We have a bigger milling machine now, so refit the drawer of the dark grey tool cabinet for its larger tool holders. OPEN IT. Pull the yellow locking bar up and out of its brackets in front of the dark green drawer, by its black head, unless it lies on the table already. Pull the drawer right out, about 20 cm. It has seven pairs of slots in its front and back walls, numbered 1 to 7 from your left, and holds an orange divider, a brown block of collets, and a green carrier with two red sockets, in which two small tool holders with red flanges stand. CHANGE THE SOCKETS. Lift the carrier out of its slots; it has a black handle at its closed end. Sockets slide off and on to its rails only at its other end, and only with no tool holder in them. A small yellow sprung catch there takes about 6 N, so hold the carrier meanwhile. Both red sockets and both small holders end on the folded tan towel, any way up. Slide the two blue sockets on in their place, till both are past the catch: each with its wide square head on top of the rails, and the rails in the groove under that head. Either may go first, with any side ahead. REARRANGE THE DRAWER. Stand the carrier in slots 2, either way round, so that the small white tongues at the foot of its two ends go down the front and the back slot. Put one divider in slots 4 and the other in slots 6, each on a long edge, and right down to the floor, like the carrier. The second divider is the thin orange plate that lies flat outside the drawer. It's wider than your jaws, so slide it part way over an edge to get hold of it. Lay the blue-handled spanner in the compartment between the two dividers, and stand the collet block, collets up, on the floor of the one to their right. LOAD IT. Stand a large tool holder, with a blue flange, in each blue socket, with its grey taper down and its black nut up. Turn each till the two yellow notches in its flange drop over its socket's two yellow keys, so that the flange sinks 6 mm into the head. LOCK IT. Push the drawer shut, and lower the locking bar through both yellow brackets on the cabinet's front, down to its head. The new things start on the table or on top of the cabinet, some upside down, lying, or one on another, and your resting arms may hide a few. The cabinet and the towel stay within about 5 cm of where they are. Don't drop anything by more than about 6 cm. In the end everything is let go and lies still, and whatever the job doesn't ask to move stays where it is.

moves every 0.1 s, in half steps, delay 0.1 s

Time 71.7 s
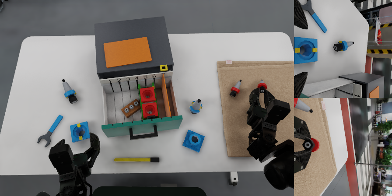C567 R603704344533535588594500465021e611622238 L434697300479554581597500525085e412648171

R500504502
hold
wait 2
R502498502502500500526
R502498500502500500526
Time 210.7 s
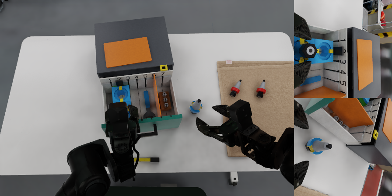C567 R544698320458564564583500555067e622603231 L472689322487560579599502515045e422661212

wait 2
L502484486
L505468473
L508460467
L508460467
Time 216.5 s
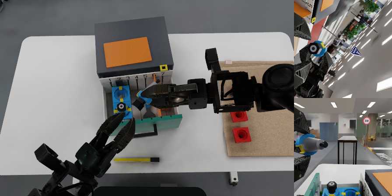C567 R490649312402519500519598500046e603609258 L484649301563489577557440445045e393642183

R500496500
R500496500
R500496500
R500496500
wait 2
L508502515498500496500
L515504526497502494500
L513504521
L512500517
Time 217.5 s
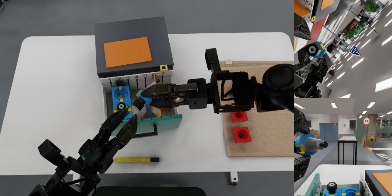C567 R490649312402518500518598500046e604609258 L485649304563488577556438445045e394644185

L514500516
L512500519
L510502515
L505502509
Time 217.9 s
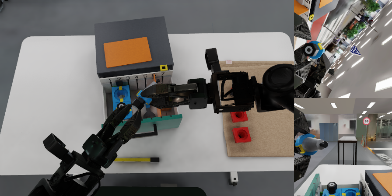C567 R490649312402518500518598500046e604609258 L488649307563488577555438445045e396646187

L505502507
L507502511
L510502513
L507502511
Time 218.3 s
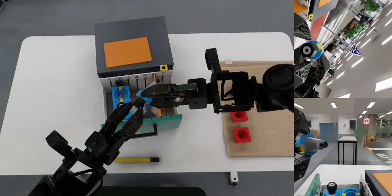C567 R490648312402518500518598500046e604609258 L489649309563488577555438445045e398648189

L505502505
hold
L500504500498500500460
L500504500498500500460
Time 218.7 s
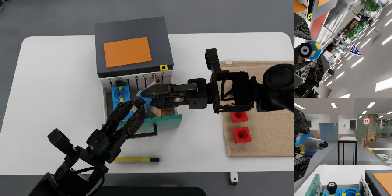C567 R490648312402518500518598500046e604609258 L490649310563488577555437445037e398649190

L500502500498500500463
L500502500500500500472
L500502500500500500472
L500502500500500500472
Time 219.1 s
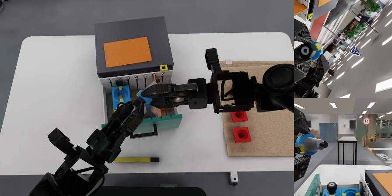C567 R490648312402518500518598500046e604609258 L490649310563488577555437445029e398649190

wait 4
R500500500500500500521
R500500500500500500521
R500500500500500500520
R500502500500498500510 L500496500
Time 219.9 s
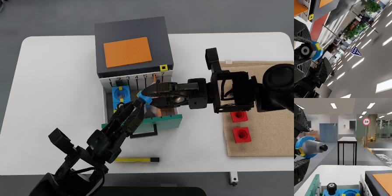C567 R490648312402518500518598500060e604609258 L490650310563489577555437445029e398649190

L500494500
R500504502 L500494500
R500504500 L500494500
hold
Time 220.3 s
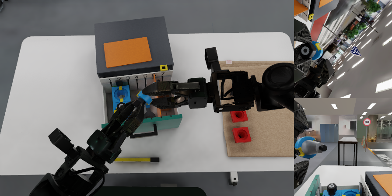C567 R490648312402517499517598500066e603608258 L490649310563489577555437445029e398649190

R530498500
R561490500
R557492507
R553488505
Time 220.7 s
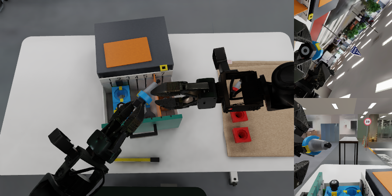C567 R497647312402518499518598500066e606607256 L490649310563488577555437445029e398649190

R563486500
R555490507
R527492519508504487500 L493506505491508509490
R508490529517504476500 L487510510482518520490
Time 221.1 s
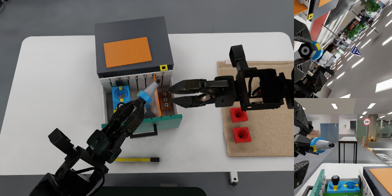C567 R507646312402520500520598501066e609604254 L490650310564490576555436446029e397648191

R500480550525504475500 L482504514483522526490
R496482563525502473500 L482500514483522526490
R491490572525502473500 L484504514483520526490
R487492576525502477500e468492536 L482500518485518526490
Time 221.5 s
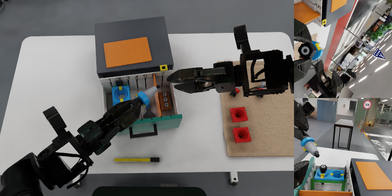C567 R508645323408539507539591515066e608599256 L488653311574512566557437447029e385639202

R492496551516502486500e477500523 L486498514490512517490
R490500550514502486500 L484498518490512515490
R490516562519502477500 L486508514482516518490
R486504546516502486500 L484500520490510515490
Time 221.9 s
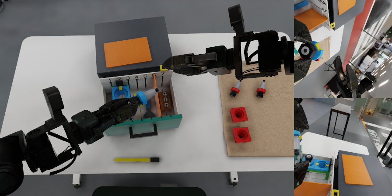C567 R506646335415550514552581526066e603598262 L486654312579529554559438448029e380633213

R488512546518502486494 L485498522488510516490
R487528556524502479494 L488508514478516521490
R483514538514500486495 L486496520490510515490
R486520536516502486500 L487492526490510513490
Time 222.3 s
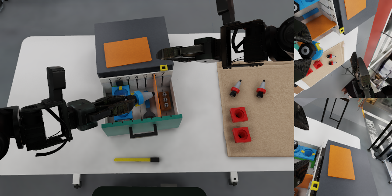C567 R503649345421558522562570536062e598597267 L483655315578544543562440449029e379629226

R486536552524504479500 L490506517478514519490
R481524529514500486500 L491494523488508514490
R481528525514500486500 L493490525487508512490
R483542544524504481500e475524511 L488506518478514519490
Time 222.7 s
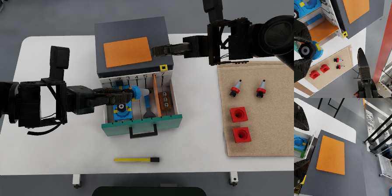C567 R501655355431564534571555543061e593598270 L481656317575559530565441452029e383625240

R477530523515500488500e481522508 L493496523488508514490
R478534521515502488500 L495490527488506514490
R481538543524506481500 L490504519478510521490
R476534519515500488500 L495496523486508514490
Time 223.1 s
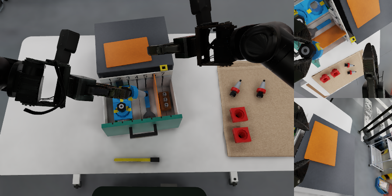C567 R498661362438566544578541548061e590601271 L479657321570569518569443454029e388620252

R476536519515500488500 L493494525486504516490
R481542543524506483500 L489504522479506523490e545426571
R474538521515502488500 L495500521486506516490e533432554
R479538525517502490500 L489498526488502520490
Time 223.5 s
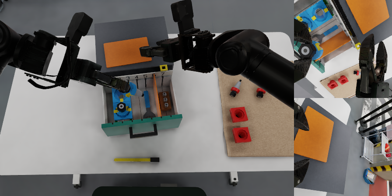C567 R494668368446565554582526551061e584605273 L478658325561579506573447458029e397609265

R480538547527506487500 L485508526483502526490
R477540523515504490500 L495502521488502520490
R490522503 L493504523491500523490
R505502505 L485516524488500532490e586428542
